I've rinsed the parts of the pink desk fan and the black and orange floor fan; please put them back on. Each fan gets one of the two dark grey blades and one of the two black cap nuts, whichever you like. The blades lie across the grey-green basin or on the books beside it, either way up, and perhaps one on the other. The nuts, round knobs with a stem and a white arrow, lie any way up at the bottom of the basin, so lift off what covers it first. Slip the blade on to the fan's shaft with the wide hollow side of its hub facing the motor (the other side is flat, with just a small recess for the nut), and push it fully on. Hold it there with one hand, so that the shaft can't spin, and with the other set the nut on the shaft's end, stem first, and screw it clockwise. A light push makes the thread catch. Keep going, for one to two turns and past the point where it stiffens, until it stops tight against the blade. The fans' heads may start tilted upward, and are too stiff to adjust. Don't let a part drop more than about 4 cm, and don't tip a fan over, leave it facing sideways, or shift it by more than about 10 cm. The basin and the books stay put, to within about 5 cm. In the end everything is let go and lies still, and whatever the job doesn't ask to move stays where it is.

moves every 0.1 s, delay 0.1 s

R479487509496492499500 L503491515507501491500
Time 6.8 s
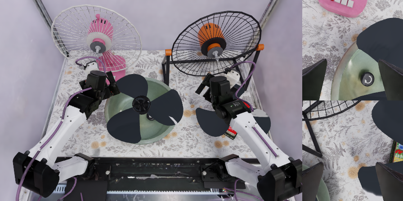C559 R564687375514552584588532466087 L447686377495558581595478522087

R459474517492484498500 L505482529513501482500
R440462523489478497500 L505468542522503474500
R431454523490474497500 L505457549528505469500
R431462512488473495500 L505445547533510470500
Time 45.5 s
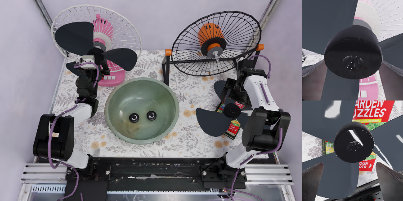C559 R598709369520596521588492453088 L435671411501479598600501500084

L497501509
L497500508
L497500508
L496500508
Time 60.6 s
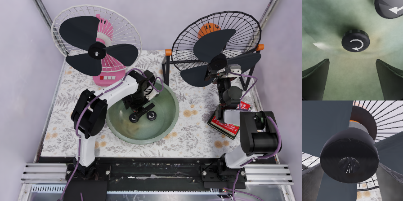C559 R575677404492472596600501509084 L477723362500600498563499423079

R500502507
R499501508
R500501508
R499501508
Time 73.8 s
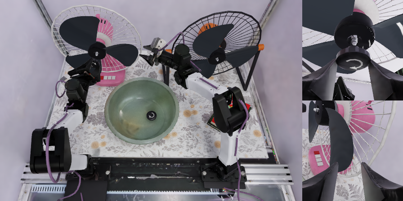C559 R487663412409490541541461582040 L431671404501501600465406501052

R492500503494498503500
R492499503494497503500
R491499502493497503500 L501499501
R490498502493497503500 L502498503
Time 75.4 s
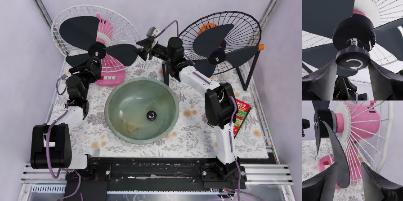C559 R479662418408489538539480590040 L432671407501501600465406501052

R489499500494496503500 L502497502
R492501499495497502460 L502497502
R494502497496498501460 L502497502
R496500496497498501474 L502498502
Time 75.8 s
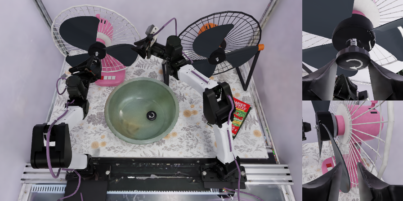C559 R477662419407489536538485591018 L432670407501501600465406501052

R496499497498499501492
R496499497498499501492
R496498497499499501492
R496498498
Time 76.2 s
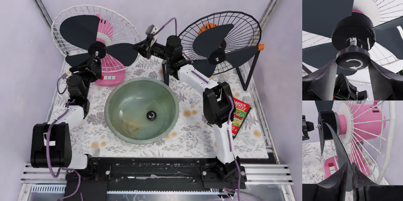C559 R477662419407489535537486592009 L432670407501501600465406501052

R496498498
R496498498
R496498498
R496499498
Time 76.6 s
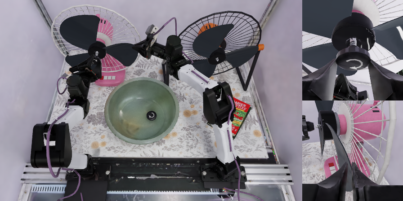C559 R477662419407489535537486592009 L432670407501501600465406501052

R496499498
R496499498
R496499498
R496498498 L500499501
R496498498 L500500502
R496498498 L500499504
R496499498 L500500505
R496499498 L500500506
R496499498 L500500507
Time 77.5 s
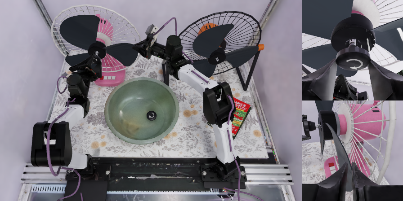C559 R477662419407489535537486592009 L432670409501501600465406501052

R496498498 L500500506
R496498498 L500500507
R496499498 L500500500
R496499498 L500500500
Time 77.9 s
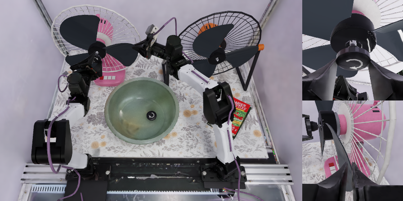C559 R477662419407489535537486592009 L433670410502501600464407501052

R496499498 L498501497
R496499498 L498500497
R496498498 L498500500
R496499498 L497500503
R496498498 L497501504
R496499498 L497501507
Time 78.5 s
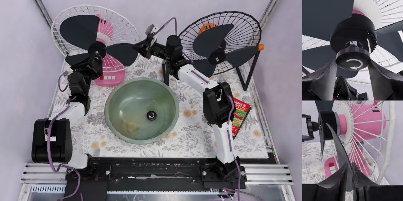C559 R477662419407489535537486592009 L433670411502501600464407501052

R496499498 L496501508
R496499498 L496501508
R496499498 L495501508
R496498498 L495501508
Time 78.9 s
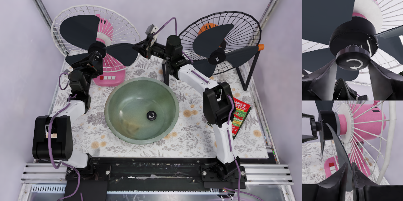C559 R477662419407489535537487592009 L433670413502501600464407501052

R496498498 L495501507
R496498498 L500500500500500500490
R496499498
R496499498 L499500499
R496499498 L499500498
R496498498 L499500497
R496499498 L499500496
R496499498 L499500495
R496499498 L499500494
R496499498 L498500494
R496498498 L498501494
R496498498 L498501494
R496499498 L498500494
R496499498 L499500494
R496498498 L499500494
R496498498 L498501494
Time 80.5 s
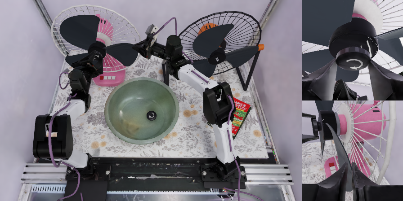C559 R477662419407489535537487592009 L433670414502501600464407501052

R496499498 L499501498500500523490
R496499498 L499501501501500545490
R496498498 L499501504502500565490
R496499498 L500500507501500576490
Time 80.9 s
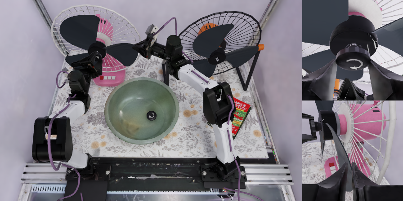C559 R477662419407489535537487592009 L433670412502500600483402501052

R496499498 L500500508501500582490
R496499498 L500500508501500585490
R496498498 L499500508502500587490
R496499498 L499500508502500587490
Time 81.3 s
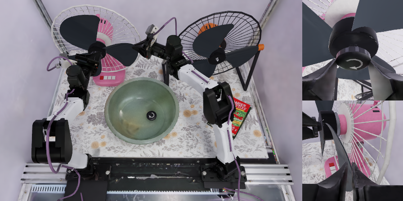C559 R477662419407489535537487592009 L434669414503500600551414499052

R496499498 L498500507502500588490
R496499498 L498499507502499588490
R496498498 L498499507502499588490
R496499498 L499499506502499587490
